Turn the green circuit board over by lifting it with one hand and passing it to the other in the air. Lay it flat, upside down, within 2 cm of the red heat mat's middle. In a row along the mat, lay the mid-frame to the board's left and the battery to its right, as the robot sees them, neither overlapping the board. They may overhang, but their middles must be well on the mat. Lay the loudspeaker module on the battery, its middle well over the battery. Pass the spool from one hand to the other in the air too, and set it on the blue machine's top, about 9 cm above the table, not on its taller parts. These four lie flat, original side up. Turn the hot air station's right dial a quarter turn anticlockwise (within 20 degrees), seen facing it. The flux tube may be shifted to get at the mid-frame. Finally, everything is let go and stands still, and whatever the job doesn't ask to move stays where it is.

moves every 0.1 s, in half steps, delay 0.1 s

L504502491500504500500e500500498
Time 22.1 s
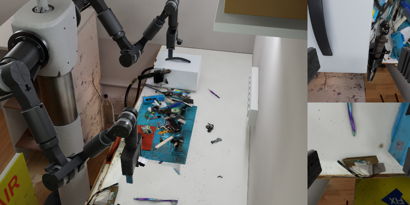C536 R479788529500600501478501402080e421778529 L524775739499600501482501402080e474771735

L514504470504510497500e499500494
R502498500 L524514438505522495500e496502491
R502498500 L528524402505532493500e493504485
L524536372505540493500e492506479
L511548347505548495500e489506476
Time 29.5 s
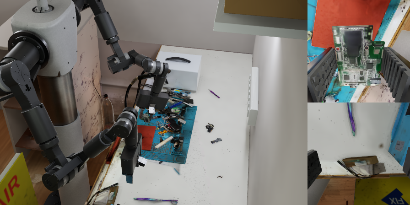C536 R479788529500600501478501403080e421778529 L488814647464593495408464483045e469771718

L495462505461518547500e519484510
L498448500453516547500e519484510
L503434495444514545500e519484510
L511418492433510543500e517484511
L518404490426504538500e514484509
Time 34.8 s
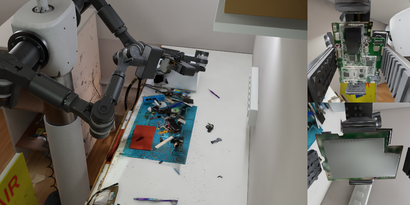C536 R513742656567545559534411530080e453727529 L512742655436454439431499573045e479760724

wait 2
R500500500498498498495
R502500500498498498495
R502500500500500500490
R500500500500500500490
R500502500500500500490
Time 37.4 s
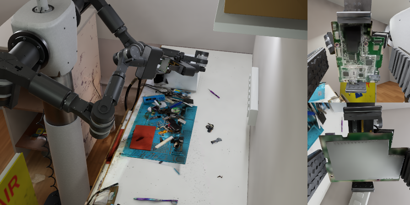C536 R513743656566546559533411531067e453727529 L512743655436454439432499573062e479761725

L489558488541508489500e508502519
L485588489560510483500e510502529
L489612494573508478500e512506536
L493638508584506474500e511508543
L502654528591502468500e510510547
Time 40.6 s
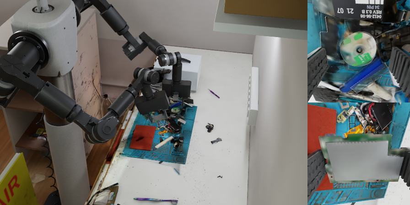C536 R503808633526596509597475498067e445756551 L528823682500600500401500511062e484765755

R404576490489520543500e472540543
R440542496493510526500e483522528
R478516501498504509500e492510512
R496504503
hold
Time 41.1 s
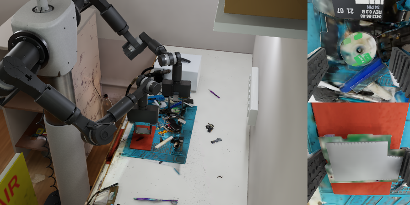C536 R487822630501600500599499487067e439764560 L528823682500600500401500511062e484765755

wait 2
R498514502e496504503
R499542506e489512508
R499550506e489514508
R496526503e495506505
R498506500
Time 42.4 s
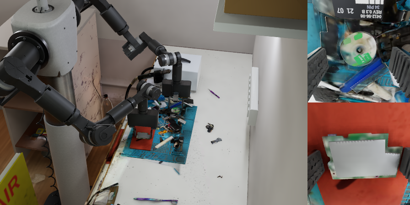C536 R487829631500600500599500487075e438766561 L528823682500600500401500511062e484765755

R500476500
R500472500
R502472500
R502470500
R502470500
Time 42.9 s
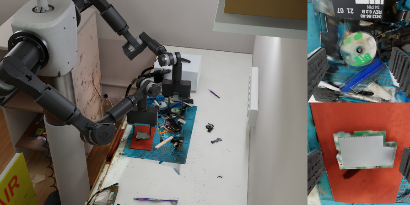C536 R486824631500600500599500487073e439765561 L528823682500600500401500511062e484765755

R502470502
R502480502
R502492500
hold
hold
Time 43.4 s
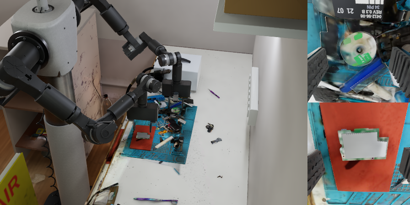C536 R486820631500600500599500487073e440764561 L528823682500600500401500511062e484765755

hold
R506502511504504497500e497504507
R522506538512516489500e484520520
R543508571525530481500e467538538
R563506593535544474500e452550551
R579500594541556473500e438558564
R588496578545562472500e427558573
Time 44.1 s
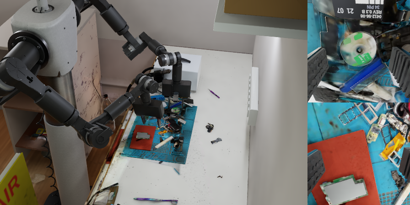C536 R500819645521596517590488458073e433771568 L528823682500600500401500511062e484765755

R591494552546566474500e420556574
R584496521542566477500e419548572
R570502493537560480500e424538565
R554508476529552484500e430528558
R535512472522540489500e446518544
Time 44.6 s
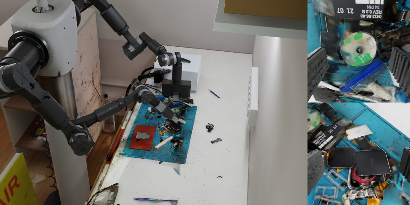C536 R525817652558577526548494412073e415783585 L528823682500600500401500511062e484765755

R516510480513524495500e469510527
R502508491504508499500e488504511
hold
hold
hold
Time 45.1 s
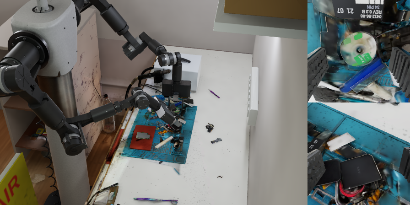C536 R528818648564573523534500406073e408785590 L528823682500600500401500511062e484765755

hold
R496510499500504500500e495502505
R490530500500508500500e482506510
R486536501500508502500e480506512
R490522502e489504506
R496506503
hold
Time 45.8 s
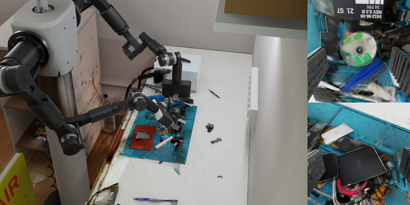C536 R527823648565573520529500404073e405786592 L528823682500600500401500511062e484765755

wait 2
R500512500e498502498
R498530500e493504497
R498534500e493504497
R498520498e496502499
R498504498
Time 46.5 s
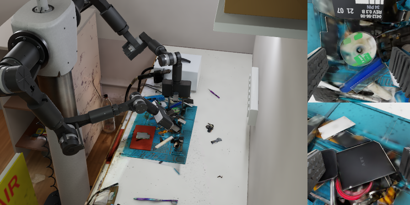C536 R527827649565573521530501404073e404786592 L528823682500600500401500511062e484765755

hold
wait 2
R500502500500500500495
R500502500500500500495
R500500500500500500495
R500500500500500500495
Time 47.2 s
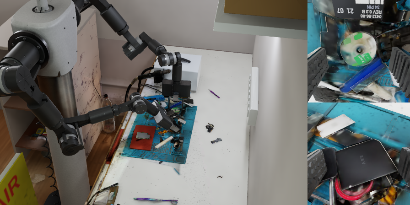C536 R527827649565573521529501404069e404786592 L528823682500600500401500511062e484765755

R500500500500500500495
R500500500500500500495
R500500500500500500495
R500500500500500500495
R500500500500500500495
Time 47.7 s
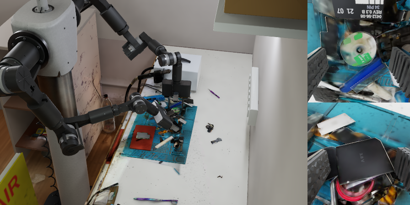C536 R527827649565573521529501404061e404786592 L528823682500600500401500511062e484765755

R500500500500500500495
R500500500500500500495
R500500500500500500495
R500500500500500500495
R500500500500500500495
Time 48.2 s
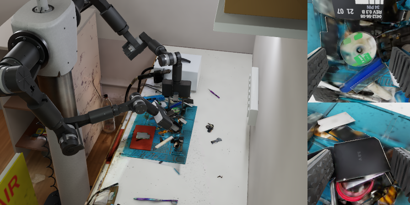C536 R527827649565573521529501404055e404786592 L528823682500600500401500511062e484765755

R500500500500500500495
R500500500500500500507
R500488500
R500476500
R502476502e522498471
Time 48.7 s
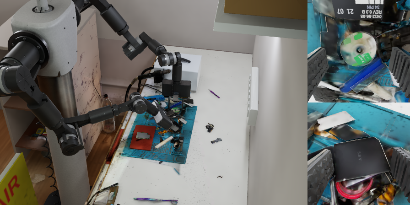C536 R526827648565573520529501404055e404786592 L528823682500600500401500511062e484765755

R502476502e530498459
R505470495
R504470497
R502472500e523494475
R500474500e528494468
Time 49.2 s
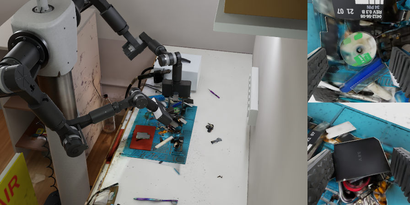C536 R525821649564574521529501404055e408786587 L528823682500600500401500511062e484765755

R505484495
R504494499
hold
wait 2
R498500498e500500498
R489500496498504500500e500502492
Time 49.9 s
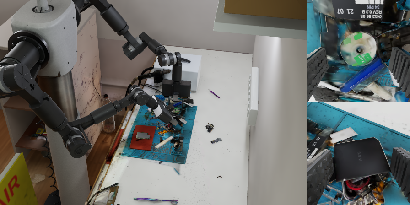C536 R526818649565573521529501404055e411785583 L528823682500600500401500511062e484765755

R479500490498510502500e501502484
R470500484499512504500e503504475
R461500478496514503500e503506465
R453500471496516503500e502506459
R445502464496520503500e503506454
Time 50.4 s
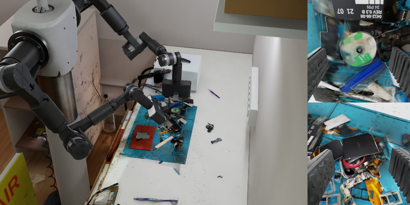C536 R518819645564576512518501402053e412786577 L528823682500600500401500511062e484765755

R442504457496524501500e503504448
R439504452496524499500e505502446
R435502446495526497500e505502444
R433504443497526496500e505500444
R434502440499526494500e503498444
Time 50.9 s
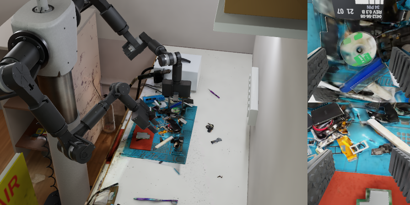C536 R501820633564577495493499400053e413787565 L528823682500600500401500511062e484765755

R438502439498526492500e503498446
R443502445498522492500e502496453
R448500450498518492500e502496459
R458500456499516494500e503496465
R469500468499512496500e503496475
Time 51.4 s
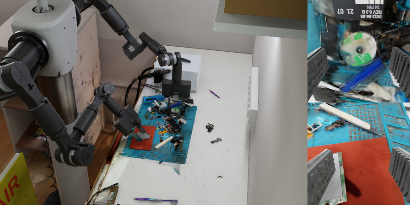C536 R486820618566573480471500404053e413786553 L528823682500600500401500511062e484765755

R482498481499506496500e501498484
R494500493e500500492
hold
hold
hold
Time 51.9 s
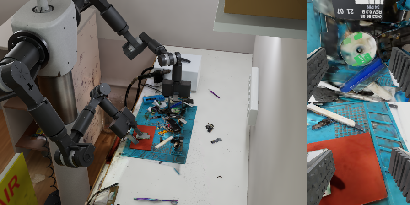C536 R483820615566571477467500406053e413786550 L528823682500600500401500511062e484765755

hold
R499516494e494504489
R497546484500496500500e480508474
R494554479e477508468
R492532483e486504481
R497508495
hold
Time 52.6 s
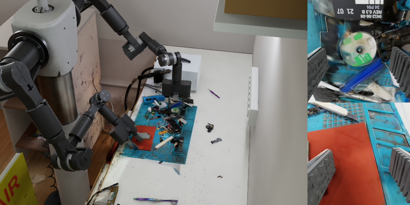C536 R483827612567571478469500405053e411786546 L528823682500600500401500511062e484765755

hold
hold
R500500500500498500514
R500498500500498500506
R500486500
R500476500
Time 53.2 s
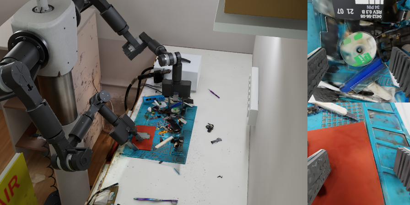C536 R482827612567571478469500405061e411786545 L528823682500600500401500511062e484765755

R500472502
R502470502e527484494
R502470502e531480493
R504466501
R502468502
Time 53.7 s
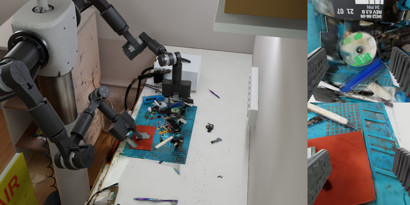C536 R482821611567571478469499405060e415784545 L528823682500600500401500511062e484765755

R502480502
R502492502
Re511492496
Re511492496
hold
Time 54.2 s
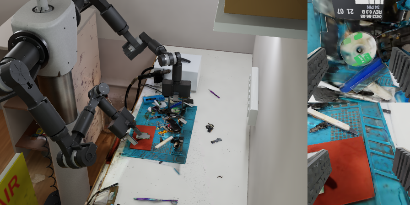C536 R482817611567571478469500405060e417782545 L528823682500600500401500511062e484765755

hold
hold
R498498500500500500513
R498498500500500500513
hold
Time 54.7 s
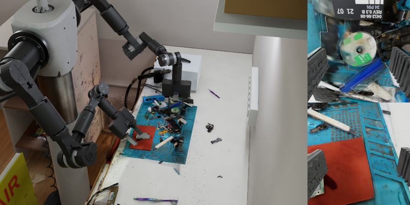C536 R482817611567571478469500405070e418782544 L528823682500600500401500511062e484765755

hold
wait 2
R505500505e501500504
R518502517500494502500e501502512
R534504534499486506500e498504521
R548506545499482506500e499506533
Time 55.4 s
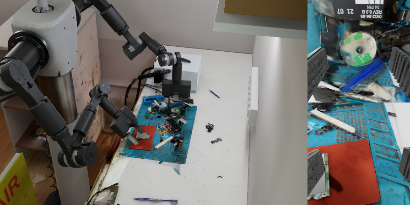C536 R485817614567571481473499404073e418782546 L528823682500600500401500511062e484765755

R561506557499478506500e500506541
R569506563500474508500e500506549
R576506568502472508500e499506555
R578506567503472505500e500504557
R576504562502472502500e499502555
